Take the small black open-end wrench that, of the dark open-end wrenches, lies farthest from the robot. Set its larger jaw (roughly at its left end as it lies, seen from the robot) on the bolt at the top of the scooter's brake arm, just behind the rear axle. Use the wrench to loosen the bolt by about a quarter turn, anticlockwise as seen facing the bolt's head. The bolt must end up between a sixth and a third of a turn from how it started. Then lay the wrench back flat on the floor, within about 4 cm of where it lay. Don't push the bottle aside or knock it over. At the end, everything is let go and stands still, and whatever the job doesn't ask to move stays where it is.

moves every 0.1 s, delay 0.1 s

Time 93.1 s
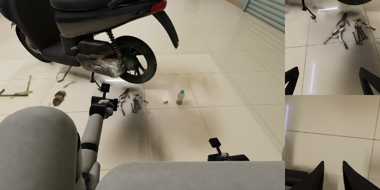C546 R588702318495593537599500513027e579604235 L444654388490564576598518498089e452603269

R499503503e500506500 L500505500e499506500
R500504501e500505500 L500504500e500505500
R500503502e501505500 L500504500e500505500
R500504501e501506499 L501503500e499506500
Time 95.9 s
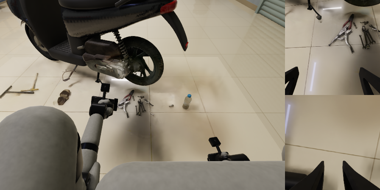C546 R588702319495593537599500513027e579604235 L444653388490564577598518498089e452603269

B519496511
B519496511
B519496511
B519497511
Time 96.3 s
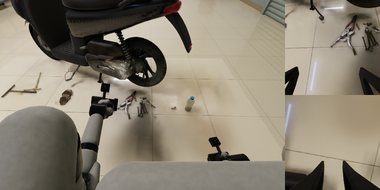C546 R588702319495593537599500513027e579604235 L444653388490564577598518498089e452603269

B519497510
B519496510
B519496511
B519496511
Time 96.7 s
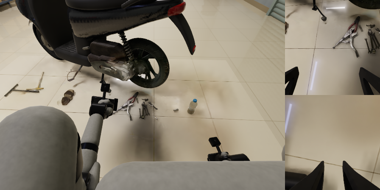C546 R588702319495593537599500513027e579604235 L444653388490564577598518498089e452603269

B519496511
B518496511
B518496511
B518496511
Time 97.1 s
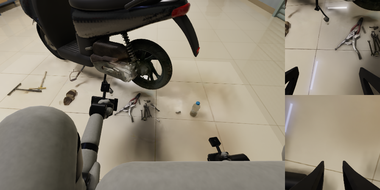C546 R588702319495593537599500513027e579604235 L444653388490564577598518498089e452603269

B519496511
B519496511
B519496511
B519496511
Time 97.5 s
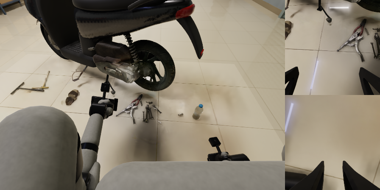C546 R588702319495593537599500513027e579604235 L444653388490564577598518498089e452603269

B519496510
B519496511
B519496511
B519497511
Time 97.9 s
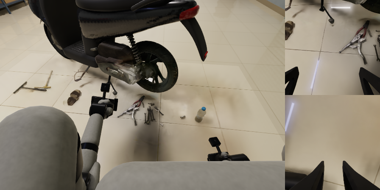C546 R588702319495593537599500513027e579604235 L444653388490564577598518498089e452603269

B519497511
B519497511
B519497511
B519497511
